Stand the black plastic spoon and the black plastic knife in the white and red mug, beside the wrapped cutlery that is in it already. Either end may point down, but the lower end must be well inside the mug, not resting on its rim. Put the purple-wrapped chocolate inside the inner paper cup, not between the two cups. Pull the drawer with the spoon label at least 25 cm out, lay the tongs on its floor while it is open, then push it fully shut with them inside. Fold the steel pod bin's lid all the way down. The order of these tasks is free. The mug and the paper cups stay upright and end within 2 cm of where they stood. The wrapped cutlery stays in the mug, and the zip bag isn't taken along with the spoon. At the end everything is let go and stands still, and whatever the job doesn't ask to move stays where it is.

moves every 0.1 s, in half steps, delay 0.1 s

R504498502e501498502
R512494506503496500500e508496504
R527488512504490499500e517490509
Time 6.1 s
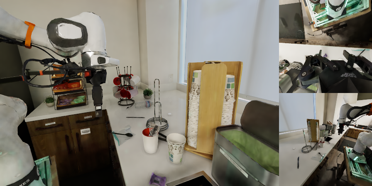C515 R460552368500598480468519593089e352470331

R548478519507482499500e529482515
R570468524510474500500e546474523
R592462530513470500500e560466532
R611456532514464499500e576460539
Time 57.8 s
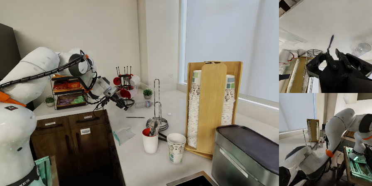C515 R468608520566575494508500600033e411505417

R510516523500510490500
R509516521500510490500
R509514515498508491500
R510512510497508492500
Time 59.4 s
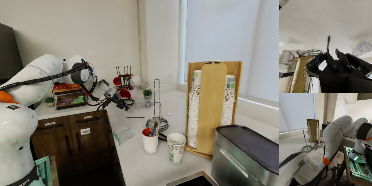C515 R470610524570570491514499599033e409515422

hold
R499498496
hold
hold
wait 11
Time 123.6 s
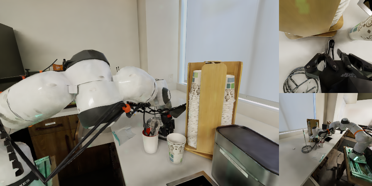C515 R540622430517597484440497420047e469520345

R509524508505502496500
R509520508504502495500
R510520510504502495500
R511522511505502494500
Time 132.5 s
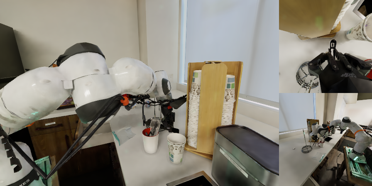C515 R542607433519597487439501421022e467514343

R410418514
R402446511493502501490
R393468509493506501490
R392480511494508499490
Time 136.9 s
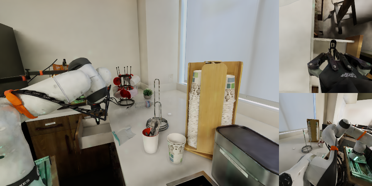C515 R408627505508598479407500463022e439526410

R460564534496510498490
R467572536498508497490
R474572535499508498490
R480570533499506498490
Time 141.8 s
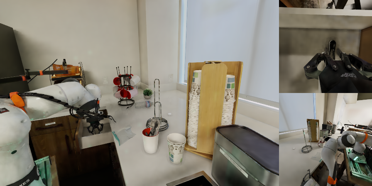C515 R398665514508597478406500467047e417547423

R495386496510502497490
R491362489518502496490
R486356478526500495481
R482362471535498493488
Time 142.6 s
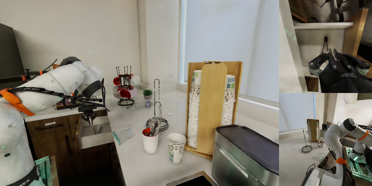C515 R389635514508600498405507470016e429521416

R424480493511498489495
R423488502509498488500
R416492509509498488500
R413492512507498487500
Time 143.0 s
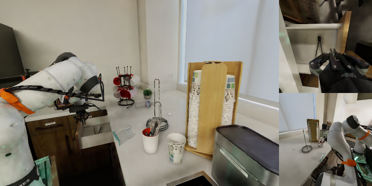C515 R376633510510599501405510469011e425516416

R419492513507500487500
R421494513508500484491
R424496516508500484491
R432496520508500484493e440518527
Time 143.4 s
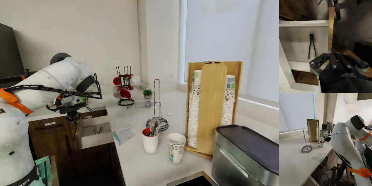C515 R360633508512599503406513469005e418516419

R448522525506500485500e444534529
R461550528506500488500
R476556528504502492500
R496568531504502492499
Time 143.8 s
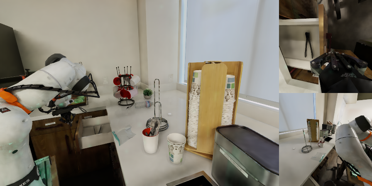C515 R351635507517598505407518468002e411518422

R507570535504502492499
R526556543506502488499
R537540547507502487499
R557524554511500481499
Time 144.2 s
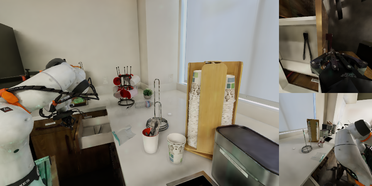C515 R353643507521598505407521469002e409522424

R574514559512500476499
R565508554510500477499
R576504555512500473499
R595500560514500466499
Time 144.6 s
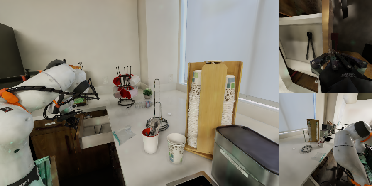C515 R360646510527596508409528470001e409524424

R609498562515500463499
R620494564514500459499
R626490564515502458499
R623486564515502458499
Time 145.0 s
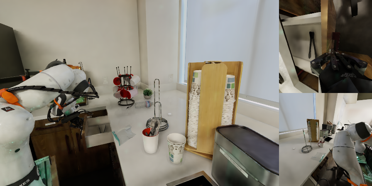C515 R372647515538592512413539471001e408524425

R622484562515500458499
R619484562515500458499
R612482560515500458499
R612482560515500461499
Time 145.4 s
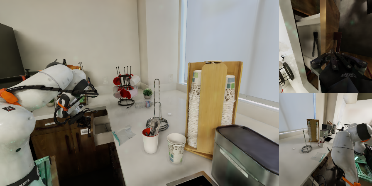C515 R387648520551584516420554473001e407525425

R612482560513500462499e486530508
R609480559513502465499
R612482560511502469499
R609488559509502473499
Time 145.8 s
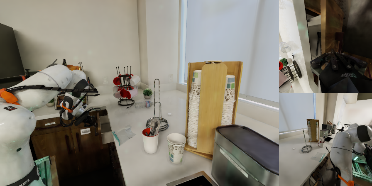C515 R400647524562576520428565476001e406526425

R605490557509500475499
R582492550508500481499
R571494546505500484499
R560496545503498488499
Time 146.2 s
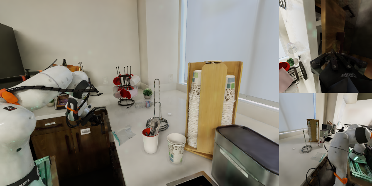C515 R413646528568570522433571479001e407528425

R553498542503498488499
R549498540501496489499
R545498538503496490499
R542498538501496492499
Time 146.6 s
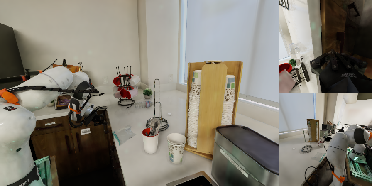C515 R419645530570568522435573480001e408530426

R539500538501496492499
R538500536501496492499
R538500536501496492499
R535500536501494492499
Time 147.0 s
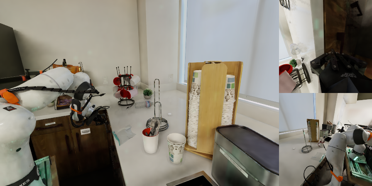C515 R422645531571567522436574481001e409531426

R530500535502494493499
R525500532502494493499
R519500531502494493499
R518500529502494493499
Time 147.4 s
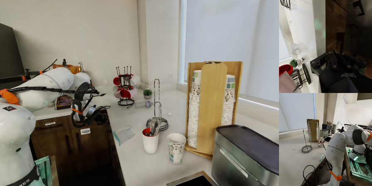C515 R424645532571567522436574481001e409531426

R516500531501496494499
R516500528501496494499
R516498528
R517496525
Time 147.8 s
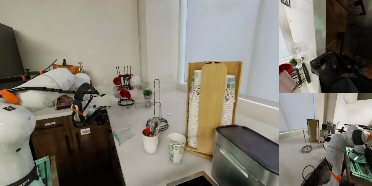C515 R424646533571566523437575479001e409532426

R519494521
R518494519
R519494518
R519494518
R503478513
R486462508
R468440505504500495522
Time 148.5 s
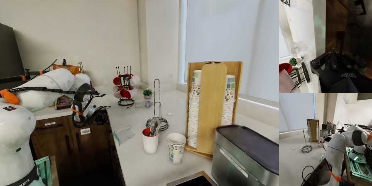C515 R424646533571566523437575479001e409532426

R450422498502500496522
R434406490502502496540
R427398481499502496540
R426396474499502496540
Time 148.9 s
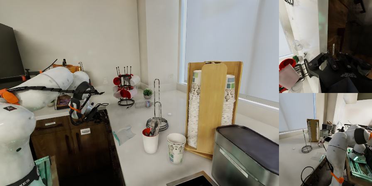C515 R418638536571566525438575480030e407529426

R426396466498504497540
R449424466498504497540
R470450468498504497534
R487474470498504497525
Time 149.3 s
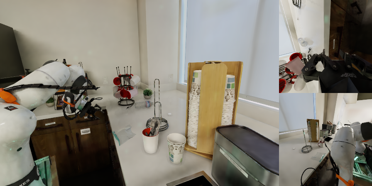C515 R409626535572565526438576480069e405522425

R494486472497504500515
R496490475497504500505
R497488477
R495486481
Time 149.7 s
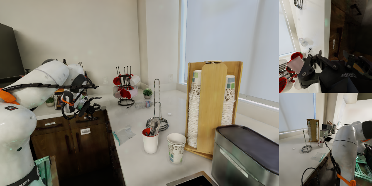C515 R408626534572565525439576479089e404520424

R495486486
R497490492
R498496497
hold
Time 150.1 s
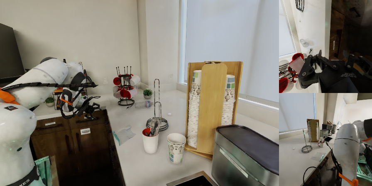C515 R408624532573564524439576480089e404517424

R501504502
R501504502
R500504503
R498504504
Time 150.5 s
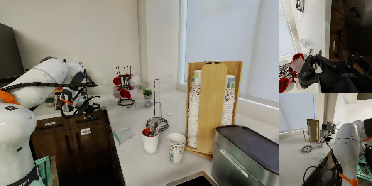C515 R408623531573564524439576480089e404517424

R498504504
R498504504
R498504504
R498504504
R498504504
R498504504
R498504504
R498504504
R500504503
R501502504
R501500504
R501500504
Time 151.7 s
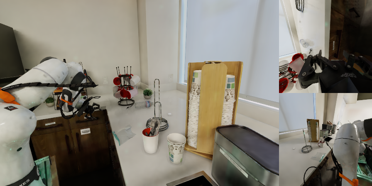C515 R408624531572565524439576480089e404517424

R501500504
hold
hold
hold
hold
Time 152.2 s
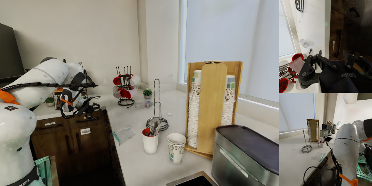C515 R408624531572565524438576480089e404518424

hold
hold
hold
hold
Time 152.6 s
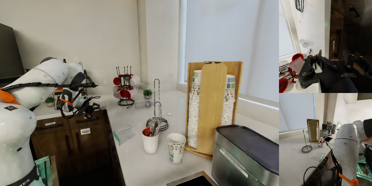C515 R408624532572565524438576480089e404518424

hold
hold
hold
hold
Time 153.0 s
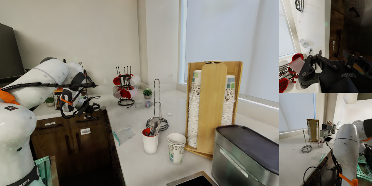C515 R408624532572565524438576480089e404518424

hold
hold
hold
hold
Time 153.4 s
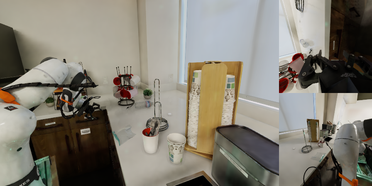C515 R408624532572565524439576480089e404518424

done
